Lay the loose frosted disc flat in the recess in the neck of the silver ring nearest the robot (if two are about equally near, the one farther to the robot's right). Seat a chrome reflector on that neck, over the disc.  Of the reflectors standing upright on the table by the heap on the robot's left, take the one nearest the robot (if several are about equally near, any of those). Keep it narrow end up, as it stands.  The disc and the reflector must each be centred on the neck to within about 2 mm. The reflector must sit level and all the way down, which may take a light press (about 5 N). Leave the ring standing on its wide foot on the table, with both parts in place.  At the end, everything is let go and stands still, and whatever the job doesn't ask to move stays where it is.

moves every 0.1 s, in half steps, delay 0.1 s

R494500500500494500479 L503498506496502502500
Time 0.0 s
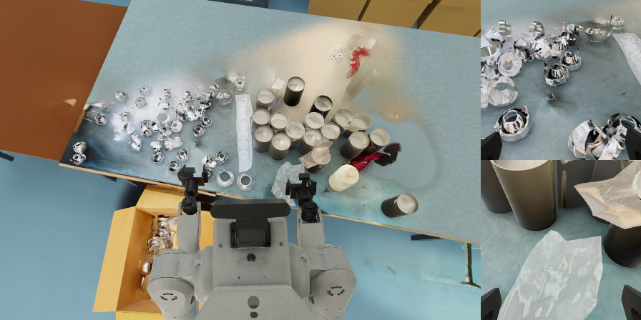C571 R561809330495561579600501505089e564793179 L439806346498533594600502501090e447800188

R483504498499488499479 L509500508492504500500
R472508498497476497490 L513498518482510502500
R463510498496466496500 L519496523475516504500
R459510500496460496500 L518498522473518505500
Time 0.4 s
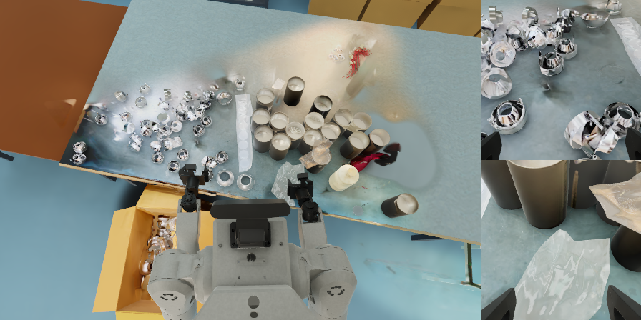C571 R558809329488562578599501515067e570793180 L441809348502543590600503497090e444801192

R460510501496460493500 L516506515475518507500
R458510501496460493500 L514526502472518507500
R456510500496458493500e619484554 L514536494469518507500
R460512501496458493500e618480561 L507534493473514505500
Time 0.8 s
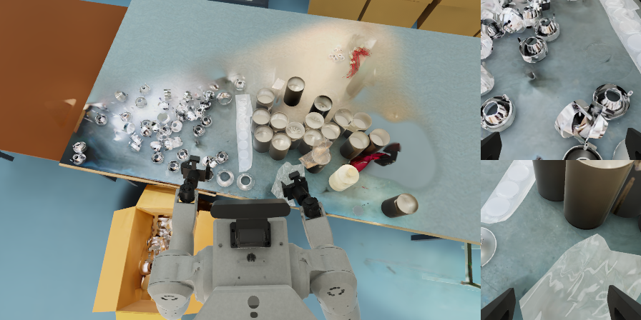C571 R549810330469564570591499541068e590792187 L444810350510559580598506483090e432803202

R459512500496456493500e617478571 L504526496482510505500
R456512500496454493500e610476578 L500520494485508505500e309444546
R458510501498454493500e602474587 L498524490483510506500e315438552
R459510503498454493500e592474592 L498528487480510506500e329436557
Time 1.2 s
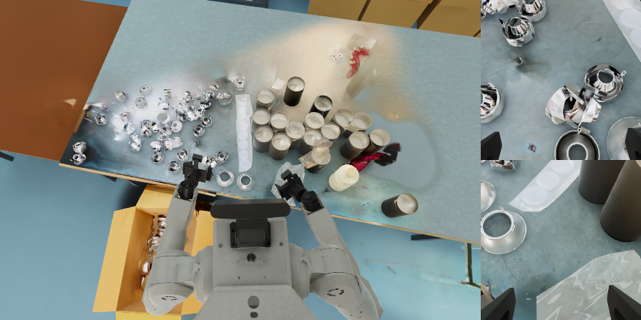C571 R540812329453568557577498564068e609789199 L446814350514567573597505477090e415800207

R462510503497456492500 L495530487479510508500e344434559
R466508507498460493500 L495534487476512508500e344426573
R468504508500462494500 L495538487473514508500e350420585
R466506507498460493500 L495544485469516510500e352410600
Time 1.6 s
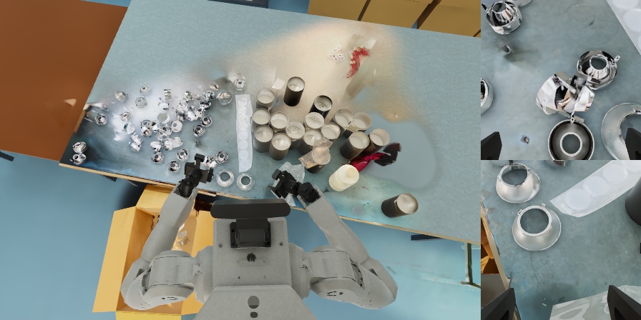C571 R531814328440570539554499584068e623785217 L448817348516573567596504472090e396793214

R468508508498460493500e540476600 L494546486465518511500e360402610
R471506511500464494500e532480595 L491550486464518513500e371398618
R476506511500468494500e521484583 L487546488466518513500e388402617
R483504509500474494500 L481540494472514512500e412412604
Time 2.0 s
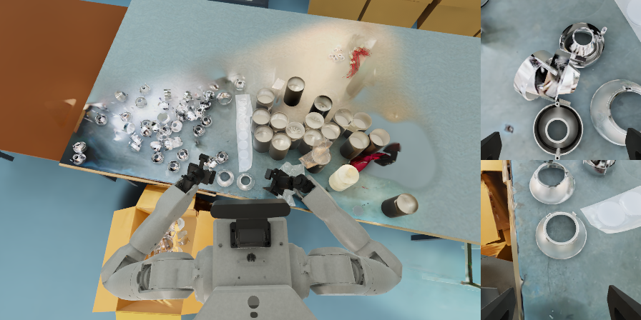C571 R523815328435573521531500595068e628782232 L451824346520582553593501463090e379783227

R493502510501484496500 L479532497476510511500e435430582
R497502506501492499500 L480526501483506509500e454446564
R499508499499494499500 L483518503489504506500e468460546
R496512493497492497500 L488510508494504503500
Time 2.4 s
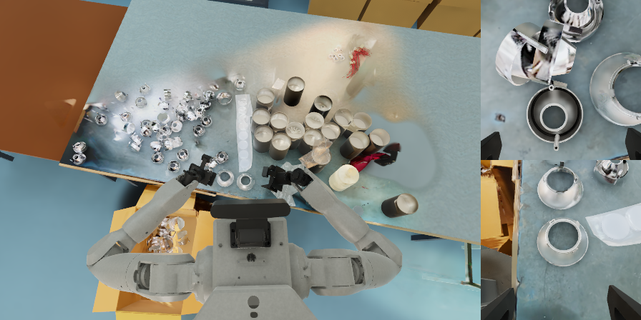C571 R521814330434573515522499598068e629781241 L450830344519589541590500457090e369773239

R496510496500494497500 L493506507
R500502503 L499512499
R503506497 L505518491e482472525
R503506497 L505512494e481472526
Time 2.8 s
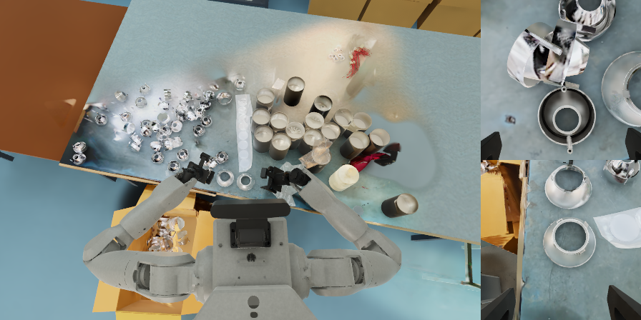C571 R520815329434574513519500598068e629781242 L448832345518590540590501456090e367769243

R503506497 L496500502e488480519
R503506497 L484488518
R503504497 L493500504
R501504499 L501506493
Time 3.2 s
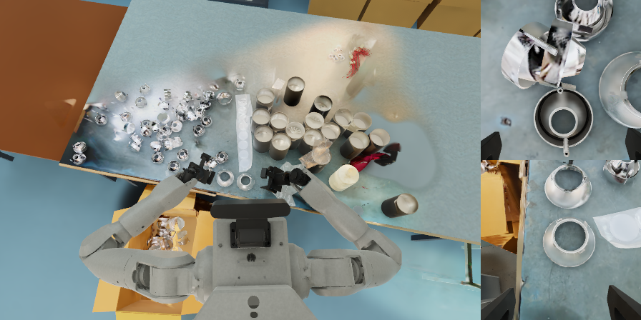C571 R520815329434574513519500598068e629781242 L448832346519590540590501456090e365766246

L501506493
L501504496
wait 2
R510500495498496496500 L501514501499500501492
R519500491500494492500 L502526504499500501492
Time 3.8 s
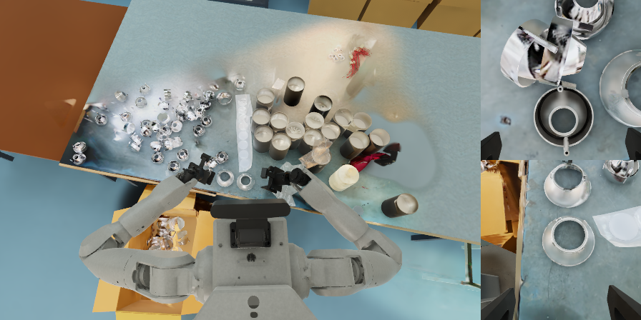C571 R520816329434574512518500598068e630780242 L448833345518590539590501456088e365766246

R539498484502490483500 L504546504e502498521
R553496481502486474500 L506560505e502496524
R564494475502482469500 L499550513
R571490479504482466500 L494536521
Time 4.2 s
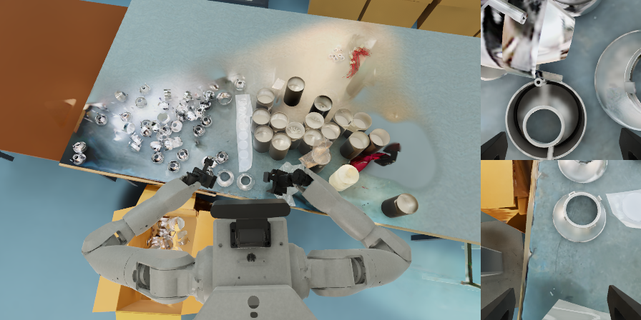C571 R528817324444582507509498600068e637773245 L450845343519591537589500455081e366767248

R573490478504482466500 L498528511
R571490476503480467500 L506522503e499494516
R571490476503480467500 L504512501e494488519
R571490479505482469500 L498498511
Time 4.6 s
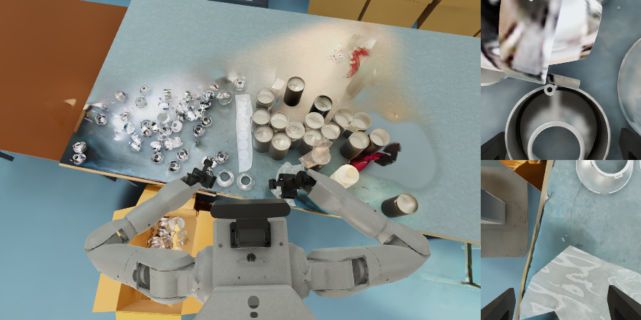C571 R541816318464593501494496600068e646760249 L449851344518591537589501455081e367768250

R567488481505484469500 L495492514
R559492481503486473500 L495498506
R541492489502488480500 Le492486514
R535492492501490484500 Le491482516
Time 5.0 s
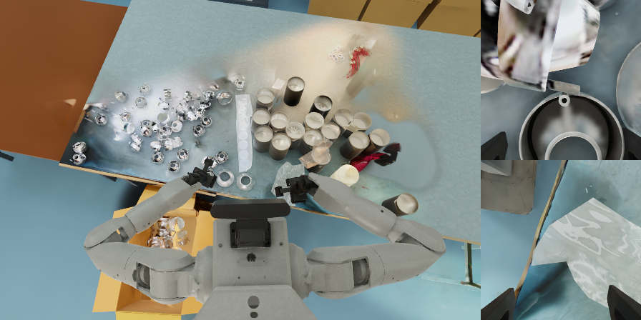C571 R554816313484599500481497598068e651750251 L450851345518591538590501455081e367767251

R528492491501492487500 L496492510
R524494492502494489500e505490494 L495490514
R520496494501494490500e504496493
R512500490500496494500 L503504494
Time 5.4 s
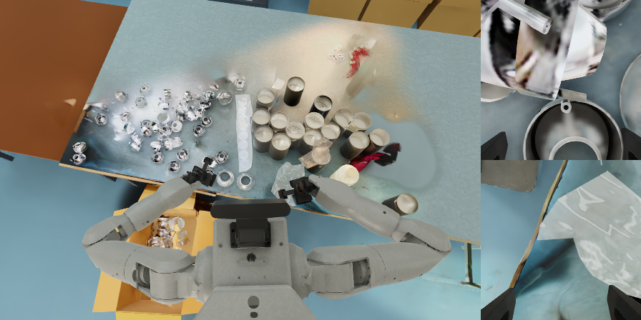C571 R560815312493600501476498597068e653746252 L449850347518590539590501456081e366765253

R508500491500496497500 Le492484514
R511498491500496494500 Le491482516
R512498492501496493500 L496490510
R511498491500496494500 L496494507
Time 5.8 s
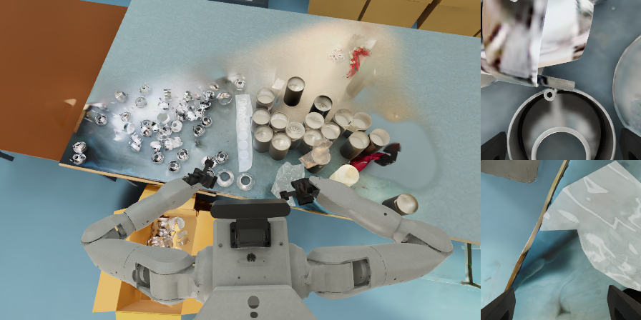C571 R562815311497600501473499596068e654745251 L450851345518591538590501456081e365764255

R508496497 L501504496
R504496501 L501506493
Re497508494
Re496510496
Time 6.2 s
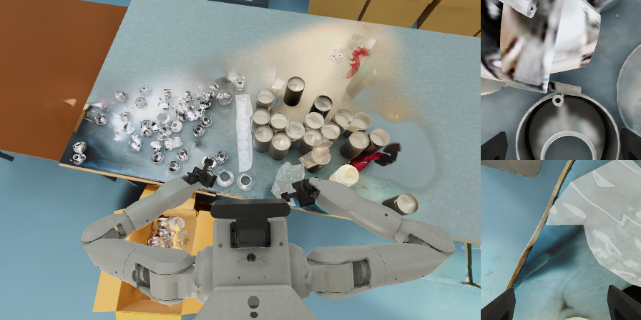C571 R564815310500600500472500596068e654744251 L449851345518591538590501455081e365764255

R496502496
R494504492
R496498499
hold
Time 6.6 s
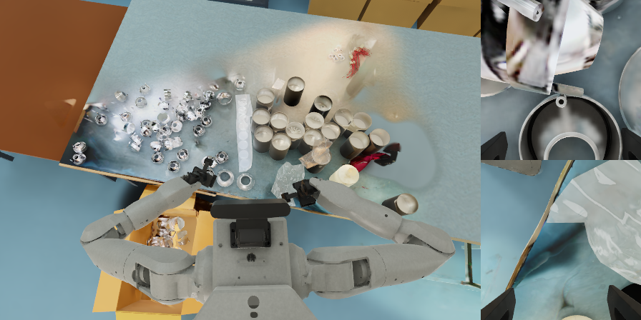C571 R564815309500600500471500596068e654744250 L449850346518590539590501456081e365763255

hold
hold
hold
R496504502503496497500
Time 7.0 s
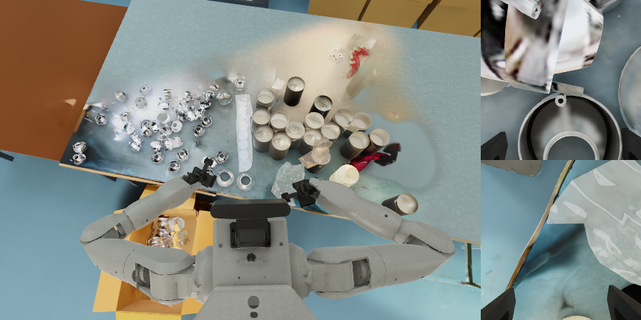C571 R564815309500600501471499596068e654745250 L449851346518590539590501456081e365763255

R493508502504490496500
R482514502504480493500
R475520501507474490500
R466522507511468491500
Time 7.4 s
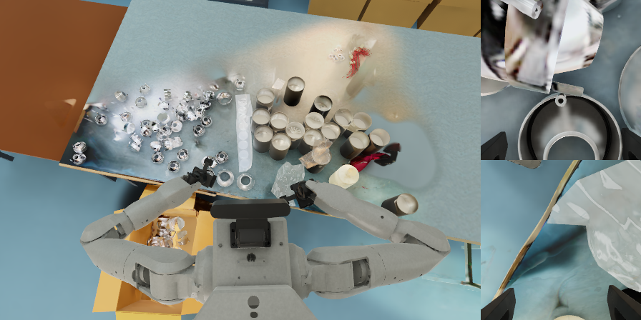C571 R563817309505600503462499593068e652748251 L449851346518590539590501456081e365763255

R466522504510466490500
R469522504508466488500
R468522508511466488500
R468524508511466488500
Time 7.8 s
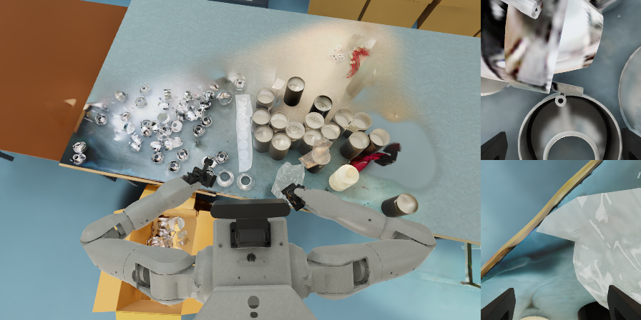C571 R557822309511599511441497580068e647756254 L449851346518590539590501456081e365763255

R468526505508466488500
R468526505511468488500
R469524507514468488500
R469526504517470488500e481520520
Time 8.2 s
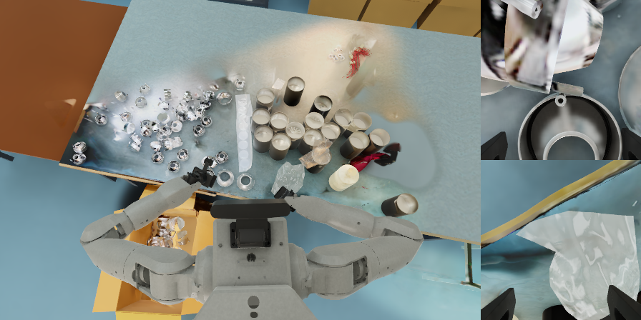C571 R551828309516596522423498564068e642763257 L449851346518590539590501456081e365763255

R469526504519472488500e481518518
R468522511524472489500
R465522514527472492500
R466528504524472492500
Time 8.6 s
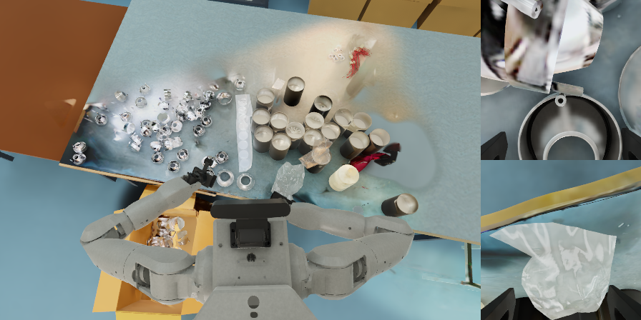C571 R545833310518590540411497546068e638767259 L449851346518590539590501456081e365763255

R469530498522474491500
R469528501522474491500
R467530500522474491500
R472532498521476489500
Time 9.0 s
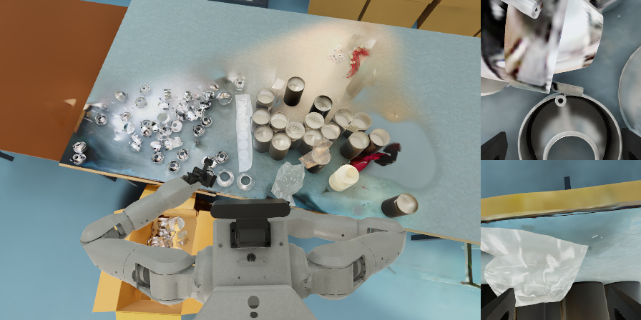C571 R538838311514580559404496527068e635772258 L449851346518590539590501456081e365763255

R479532497518478492500
R486524498513486495500
R496520499507492496500
R497520500506494497500
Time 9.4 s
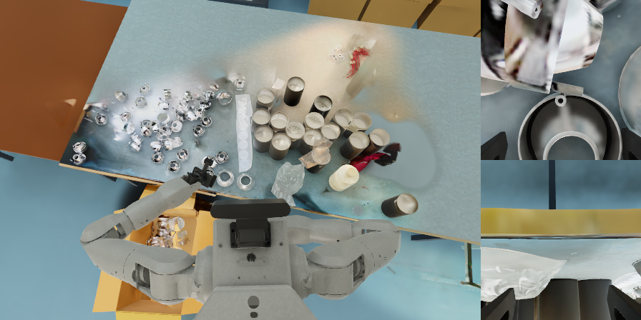C571 R534843310509572569401498514068e633775257 L449851346518590539590501456081e365763255

R497518503507494498500e497508486
R499518499504494498500e498506485
R501520490501496499500
R500516497503496497500
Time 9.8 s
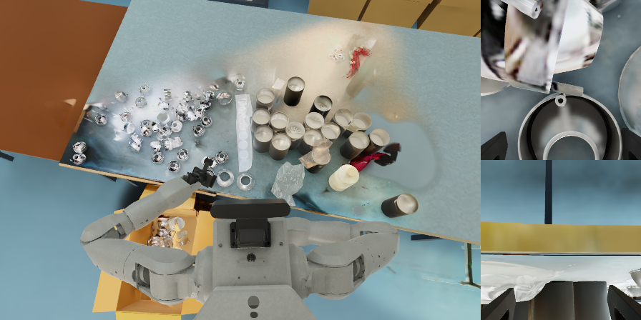C571 R533847310507570571401499510068e632776256 L449851346518590539590501456081e365763255

R499514501504496498500
R499510501
R501506499
hold
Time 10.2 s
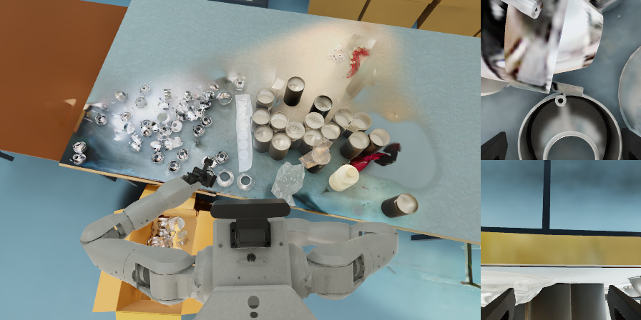C571 R533849311506568573400500508068e632776255 L449851346518590539590501456081e365763255

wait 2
R506488500499502501500
R508476497496506504500
R521456495490516507500
R539442496485524508500
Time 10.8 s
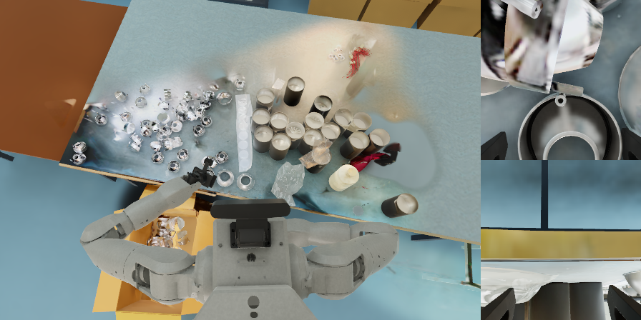C571 R533846309506570571401497511068e633775255 L449851346518590539590501456081e365763255

R562440498485526510500
R576448494483528512500
R588462494483526509500
R583468496486524506500
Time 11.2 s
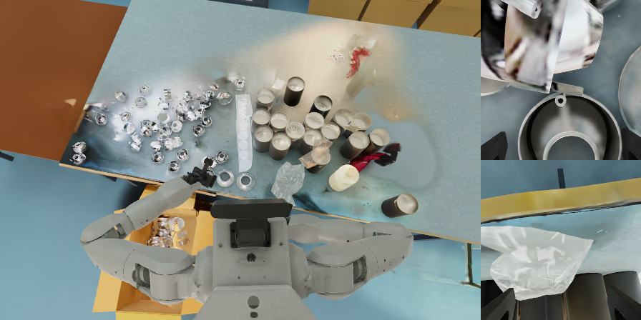C571 R544835309511579560405491530068e640767253 L449851346518590539590501456081e365763255

R569476493487518505500e542444476
R566476493486518506500e540442475
R570476489485520508500
R569478488487520505500
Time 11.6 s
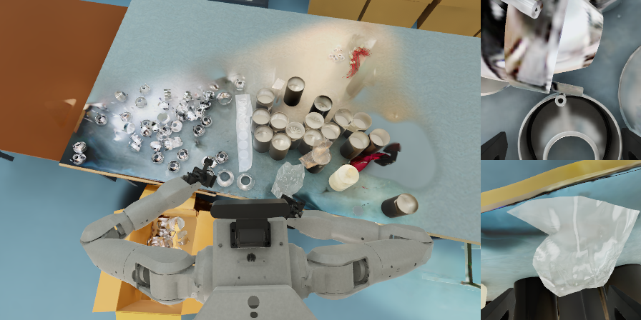C571 R557830308515585550411489544068e649755250 L449851346518590539590501456081e365763255

R572474493489520506500
R571472495488520508500
R569472496487518505500
R573474497489520503500
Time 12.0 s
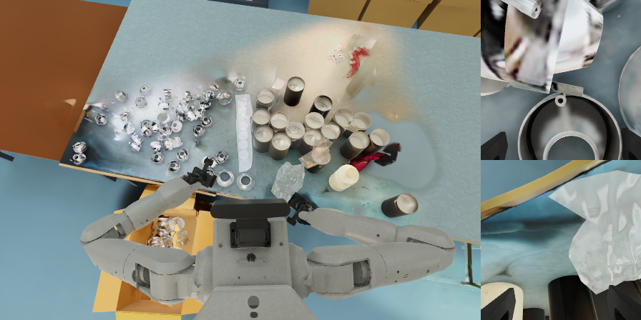C571 R569825306515591540419489557068e656740247 L449851346518590539590501456081e365763255

R572472496488522508500
R566470496489518506500
R575468499489518503500
R572470499487520505500
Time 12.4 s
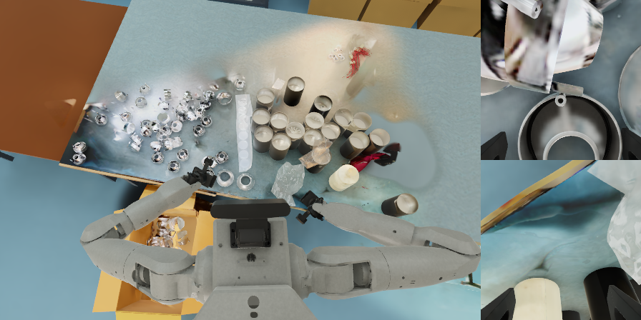C571 R582821305515595528428491569068e661724244 L449851346518590539590501456081e365763255

R568472500490518505500
R572470502490520505500
R573470497486520506500
R569468502489518503500
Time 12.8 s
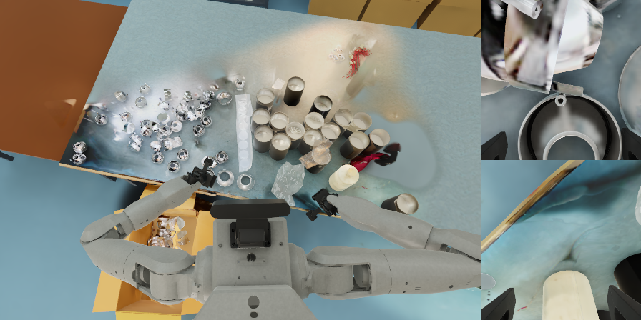C571 R593816303512598517439494579068e663709240 L449851346518590539590501456081e365763255

R562472506493516502500
R547478503493514504500
R540482501493510504500
R531484502494508503500
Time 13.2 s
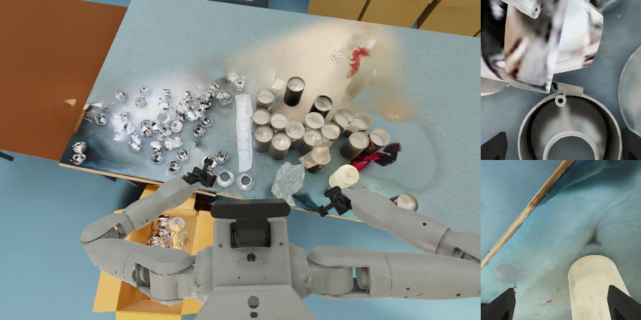C571 R603812303510599509448497586068e664697236 L449851346518590539590501456081e365763255

R528486502496506502500
R520490502499504501500e497474500
R517490502499504501500e499476501
R518496492494506500500
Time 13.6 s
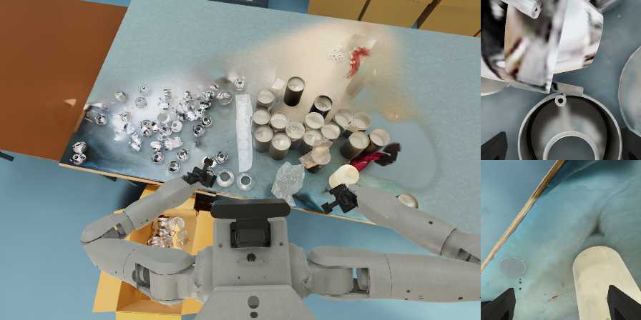C571 R607809305508599508452497587068e663693235 L449851346518590539590501456081e365763255

R518500487493506502500
R515494498496504502500
R514492497
R508494500
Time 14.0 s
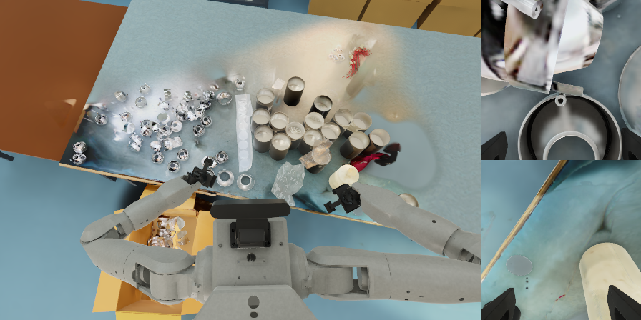C571 R610809304508600505454499589068e663690235 L449851346518590539590501456081e365763255

R503496500
hold
hold
R510508498501504501500
R520518494500508503500
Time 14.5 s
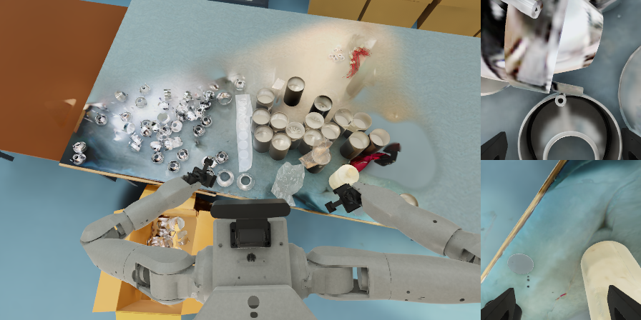C571 R611809304507600505455499589068e663689234 L449851346518590539590501456081e365763255

R539536487499514501500
R549548486497518503500
R543542486496516502500
R543544486496514502500
